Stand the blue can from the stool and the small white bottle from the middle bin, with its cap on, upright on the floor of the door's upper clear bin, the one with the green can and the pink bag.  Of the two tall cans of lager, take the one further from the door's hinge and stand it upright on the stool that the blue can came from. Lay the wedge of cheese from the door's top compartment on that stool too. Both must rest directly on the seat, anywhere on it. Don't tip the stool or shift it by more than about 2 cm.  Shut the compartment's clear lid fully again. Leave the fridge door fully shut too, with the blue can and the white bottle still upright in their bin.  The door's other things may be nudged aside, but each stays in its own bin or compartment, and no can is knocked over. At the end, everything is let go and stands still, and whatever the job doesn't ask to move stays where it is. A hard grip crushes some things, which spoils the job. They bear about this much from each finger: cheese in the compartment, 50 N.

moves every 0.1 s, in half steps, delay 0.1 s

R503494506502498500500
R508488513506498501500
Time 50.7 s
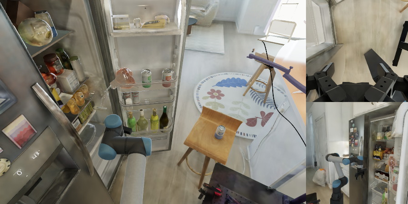C543 R457723373501600500594499467085

R518470533514494500500
R526458548520492499500
R536436572529486498500
R545424583535482499500
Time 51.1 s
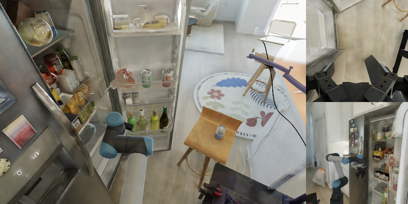C543 R461718380501600509596502471085

R553412596538480499500
R555410601540480500500
R556406603543480498500
R556406603543480498500
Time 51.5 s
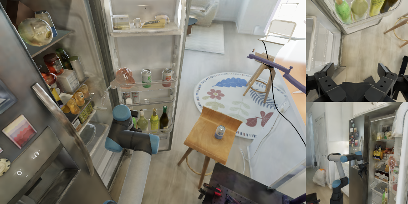C543 R470702397499594533598507483085

R556408603543480498500
R554408602540480500500
R554408602540478500500
R554408602541478498500
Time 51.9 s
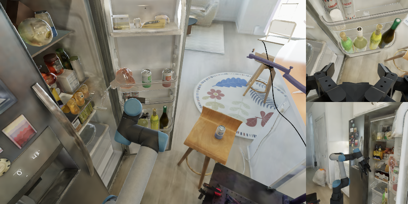C543 R479685416494582557600508498085

R556408603543480498500
R556408603543480498500
R555410599540480500500
R551414596538480499500
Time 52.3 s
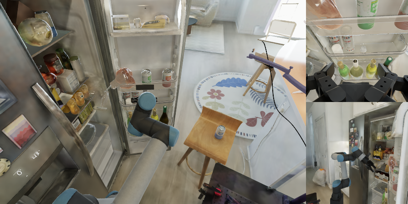C543 R489667434486564575599505513085

R544430579532484500500
R537442568526488500500
R526464544516492498500
R518476531510494499500
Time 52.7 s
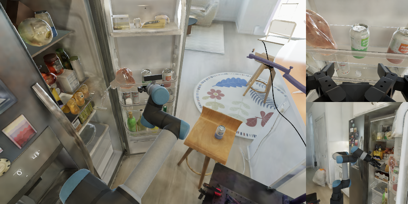C543 R496654448479548585597501524085

R509492511
R505498505
R504502501
R504502501
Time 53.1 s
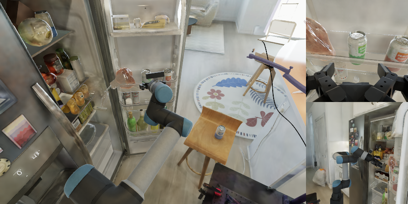C543 R498652451477546586597500526085

R502504500
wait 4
R498500512500496500495
R499500522500492500495
R493498552502478500495
R490498573502470500500
R483498593502462500500
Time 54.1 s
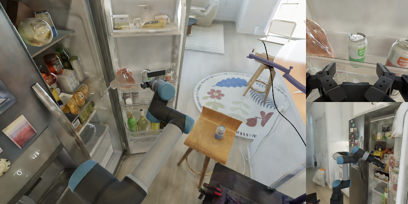C543 R498652456470545584594500533080

R481500594502464500500
R477506580502472500500
R477512565502484500500
R473518551500492500500
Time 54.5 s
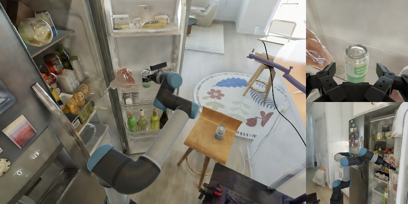C543 R495653471455544578586500550080

R471520548
R472520539
R477518531
R485508518
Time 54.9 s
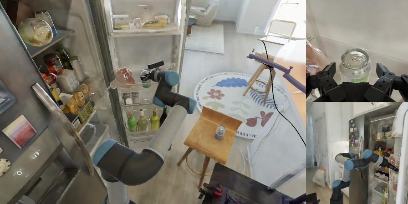C543 R491657480452544576585500553080

R491502509
R496498501
R496500501
R496500501
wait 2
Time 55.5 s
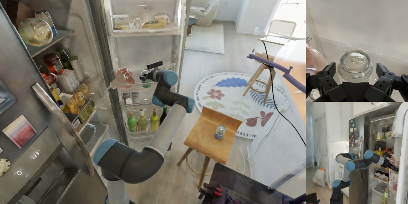C543 R490657481452544576585500553080

hold
hold
R500498500500500500460
R500498500500500500460
R500498500500500500460
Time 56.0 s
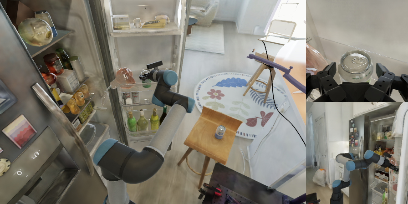C543 R489657481452544576585500553071

R500500500500500500460
R500500500500500500460
R500500500500500500460
hold
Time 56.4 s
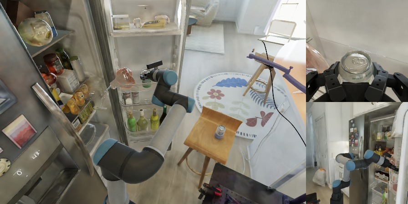C543 R489657481452544576585500553062

hold
R494494499500496500490
R490488501500490500490
R474488500500480500490
R463490503500472500490
R453494502502466500490
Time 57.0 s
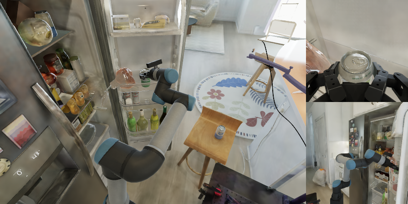C543 R488656482448544573582500558062

R451496503502464500490
R455498502502468500490
R461500503500474500490
R474504500500486500490
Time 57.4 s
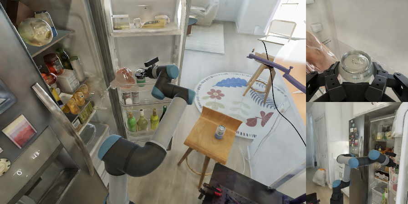C543 R479656482433544559566500575062

R482508499500494500490
R492504499
R494498497
hold
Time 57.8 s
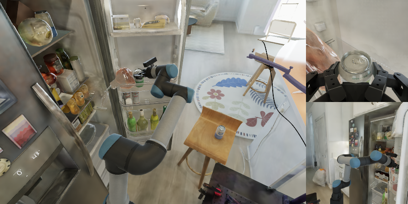C543 R476657482430544556563500578062

hold
R498498498500498500514
R498498498500498500509
R498498498500500500509
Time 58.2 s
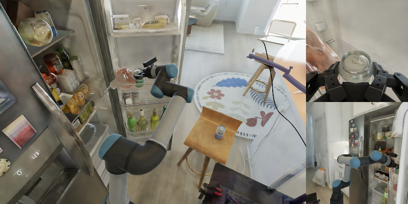C543 R476657482430544556563500578065

R500498500502500500505
R505488495
R512478489
R527458480
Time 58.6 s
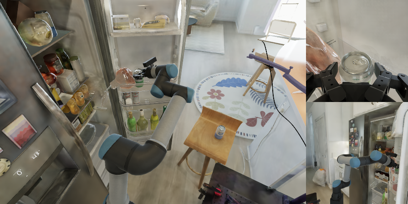C543 R476656482430544556562500578072

R536440473
R544430462500502500500
R542432457
R536464444502508500500
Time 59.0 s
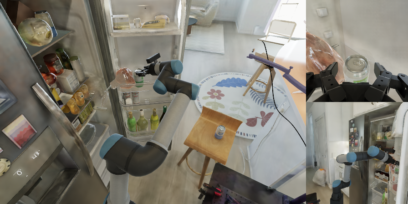C543 R482647477430544556562501578072

R527492435504514501500
R516538411504522503500
R512556399504526503500
R501590393504530503500
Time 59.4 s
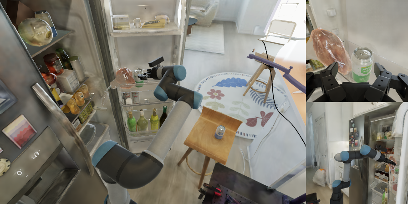C543 R486648464435543563569500572072

R493604402504530503500
R473626432504528503500
R460632456504526503500
R448638481504524503500
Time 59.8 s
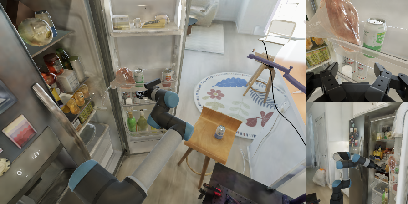C543 R483668449446540574581500559072

R446636484502522502500
R451620489502518502500
R459604492502516502500
R474572496502510500500
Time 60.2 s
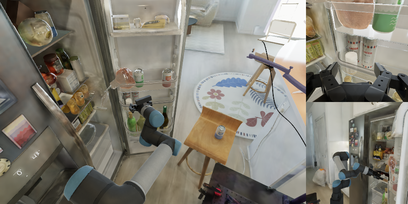C543 R474691446456538581588500548072

R482550498500506500500
R492524499
R496512499
R500504502
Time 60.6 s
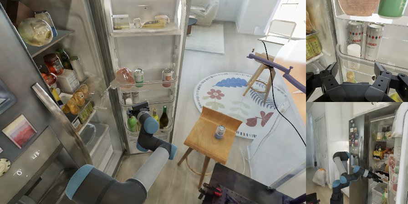C543 R470699445459537583590500544072

R502504500
R502504500
R502504500
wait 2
R495502507498504500485
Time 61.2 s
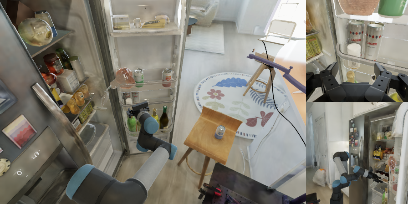C543 R470699446459538583590500544072

R490502515494508499485
R473502535486516496486
R461502551481524493500
R449506564479526491500
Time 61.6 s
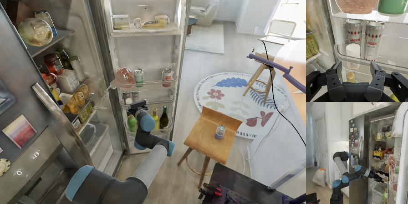C543 R468700449465543583592501538057

R451510564479526491500
R462514557485518494500
R473516549490512497500
R484520542
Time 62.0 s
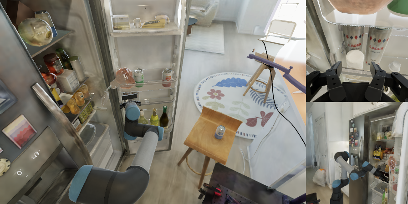C543 R460702460479554582597500525057

R484522542
R489520537
R490516531
R496506518
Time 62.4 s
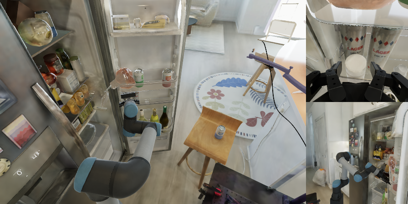C543 R458706467480555581597500523057

R497500508
hold
hold
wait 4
R500498500500502500460
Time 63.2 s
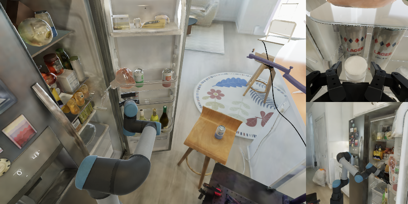C543 R457707468480555581597500523057

R500498500500502500460
R500498500500500500460
R500498500500500500460
R500498500500500500460
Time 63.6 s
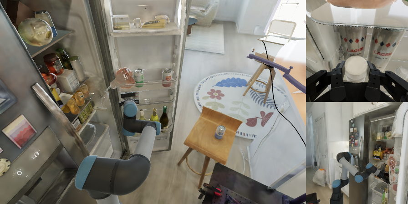C543 R457707468481555581597500523041

R502498500500502500460
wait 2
R504490501502500500490
R508482499504500501490
R514466498510500503490
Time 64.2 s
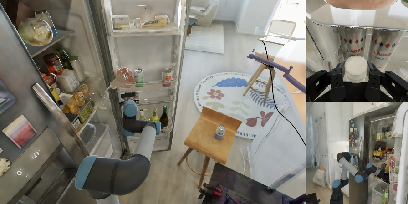C543 R457707468481555582597500523041

R519456497516500504490
R521448491525500506490
R522448485531500506490
R520454474545500510490
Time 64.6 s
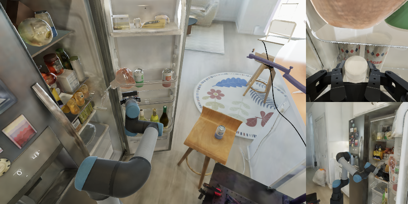C543 R460698468479544587597500523041

R517458468555498514490
R516470456567500515490
R517480452568500518490
R527486437554500516490
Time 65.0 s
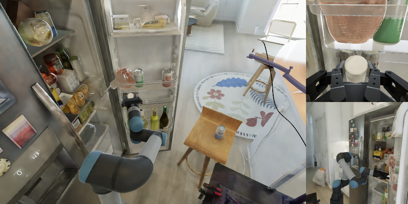C543 R463690463477514596597499524041

R536484428539500511490
R548466434498500502490
R550450446469500494490
R543438468449500489490
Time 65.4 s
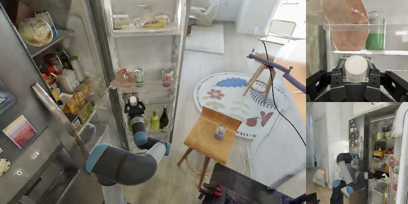C543 R470684450477491597597500523041

R535444481453500487490
R527452498455502488490
R524456503455502488490
R529448506469498492490
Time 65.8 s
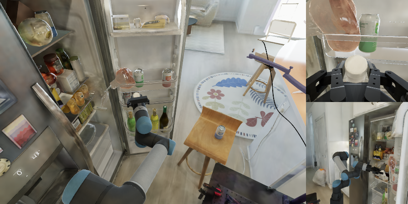C543 R475675447477519596597500523041

R538442505484490496490
R548430503494484499490
R552424501494482499490
R542436500494486497490
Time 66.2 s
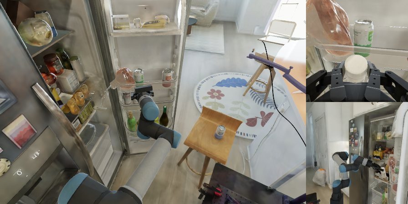C543 R481666448474533591596500528041

R530458500496490497490
R514486500
R510496501
R504504503
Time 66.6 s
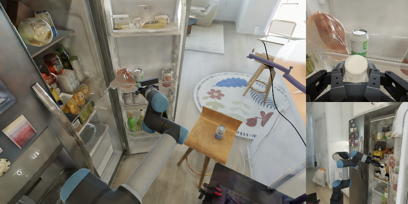C543 R487656448468536587594500535041

R504504503
R504504503
R504504503
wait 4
R502494500498506500490
R506488503498512500490
R511468508494526501490
R515452510490536501490
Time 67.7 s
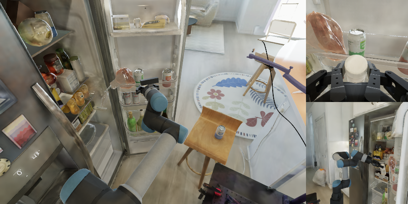C543 R489655449472537589595500530041

R520432513484550500490
R524424515482558499490
R528424530484558500490
R530434545484554500490
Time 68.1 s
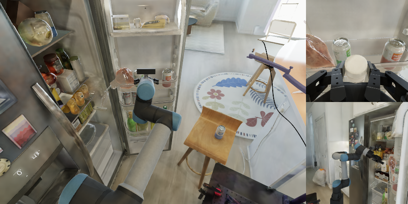C543 R492645451496545589600502504041

R534458577488542500490
R537474600490532501490
R538492620494520501490
R537496622494516501490
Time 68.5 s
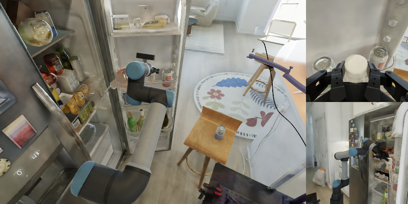C543 R500636466523552582596501473041

R533506614496512501490
R529512599496510499490
R517534569498508500490
R510552546
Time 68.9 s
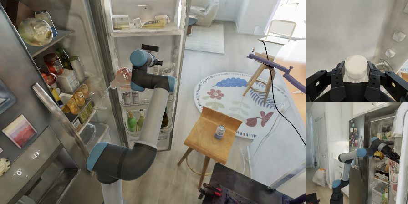C543 R507637485529554579594500465041

R501572520
R499578508
R496578501
R496566497
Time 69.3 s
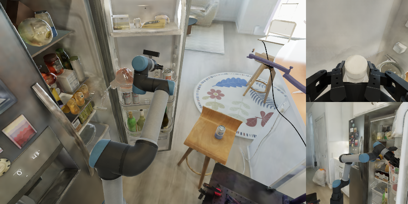C543 R508650489530555578593500464041

R496546497
R497534495
R497522495
R495518495
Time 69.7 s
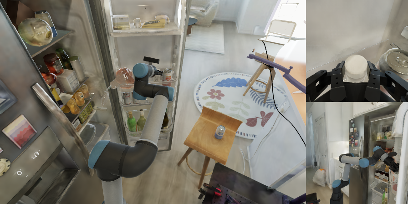C543 R508659490530555578593500464041

R497506495
R497498495
R497494495
R497494495
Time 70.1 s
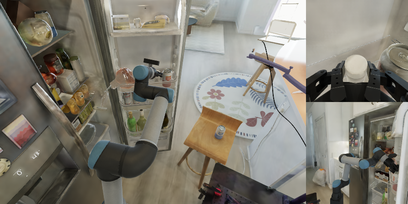C543 R508661490530555578593500464041

R497494495
R496494497
R496498497
hold
hold
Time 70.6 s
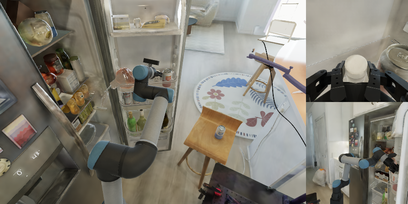C543 R507661489530554578593500464041

R500498500500500500514
R500498500500500500512
R500498500500500500512
R500498500500500500508
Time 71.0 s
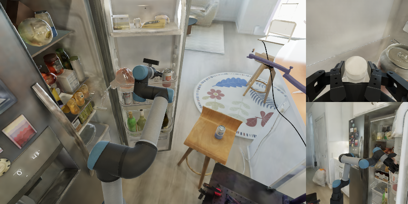C543 R507661489530554578593500464049

R497490495
R495480489
R489458474
R487440464
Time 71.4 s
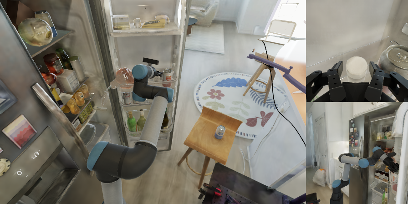C543 R507659488530555578593500464053

R482428455502498500460
R482428455504494501460
R477430446512478500460
R476432440518466499464
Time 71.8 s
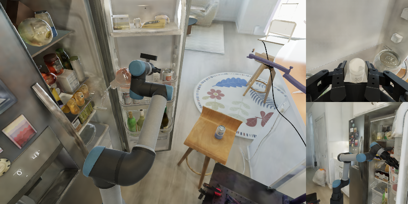C543 R503647480528553580594501467028

R472432427529452498479
R470430423533446498488
R471420419537442497500
R471410417537444497500
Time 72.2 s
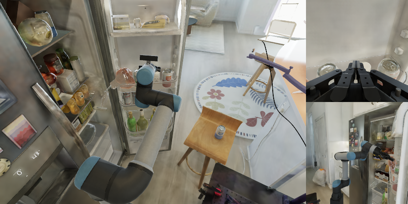C543 R498634467502538593600503496001

R480390427536458499500
R489374436536472501499
R502362454532492502499
R511362465528504504499
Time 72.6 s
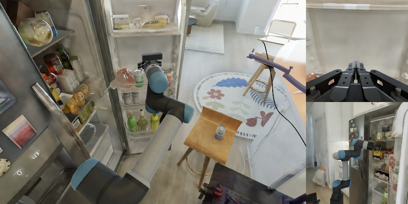C543 R494616456480518596598501521001

R513378478520512505499
R514398484516512504499
R511436491510508501499
R510458497508506501499
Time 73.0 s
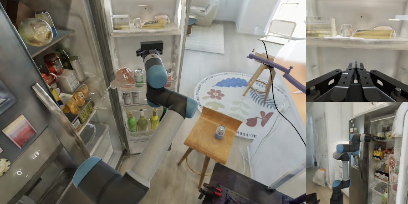C543 R495591450484502599599500516001

R510486503
R509496505
R505506507
R505506507
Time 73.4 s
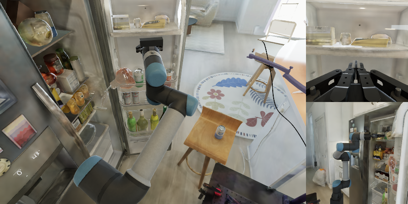C543 R495587449486500599599499514001

R505506507
R505504505
R504502503
hold
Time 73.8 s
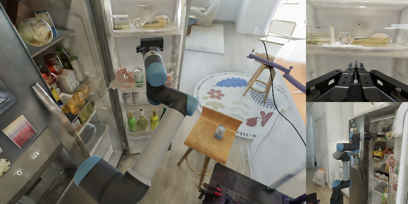C543 R496588450486500599599500514001

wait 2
R498500512
R497500522
R492498545
R488496559
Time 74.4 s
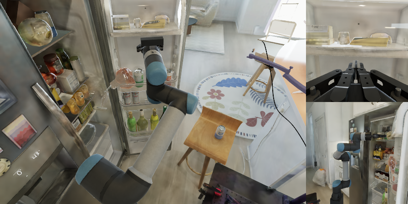C543 R496588452486500599599500514001

R486496555
R491496539
R493496519
R494496513
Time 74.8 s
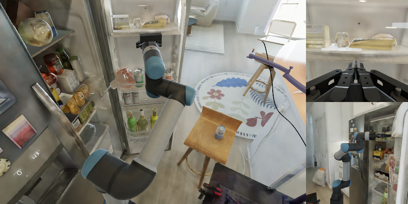C543 R494587461486500599599500514001

R495496507
R497496508
R497492506
R497488504
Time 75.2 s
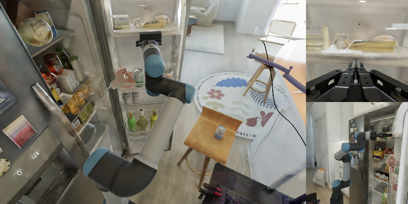C543 R494586462486500599599500514001

R496480501
R496478501
R496470497
R497464495
